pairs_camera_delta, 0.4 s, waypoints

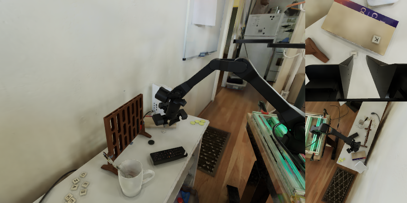R 82 133 827, -16 72 67, 91 -15 38, 31. Camera 502, 1 -91 -41

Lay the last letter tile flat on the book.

position x=-5 y=+8 z=-8 rotation rx=+1.0 ry=-3.4 rz=-1.1 grip=+1
